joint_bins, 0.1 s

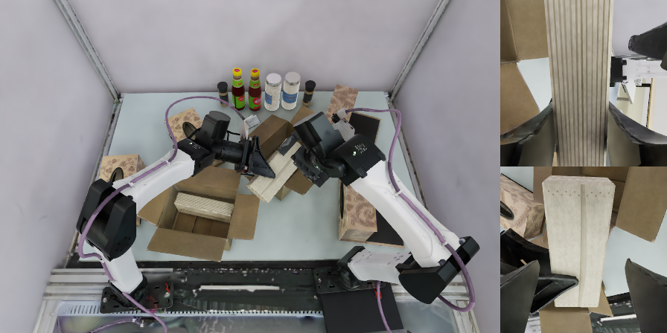R joints 33 71 82 -67 18 73, 257 -160 281, 63 4 -78, -54 -70 -47, 84. L joints -39 105 80 -11 53 -36, 259 -91 223, -11 -93 -35, -43 -27 86, 42. Camera -139 -14 951, 50 -3 -86, -8 -100 -1

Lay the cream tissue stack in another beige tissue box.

128 128 128 128 128 128 255 128 128 128 127 128 129 94
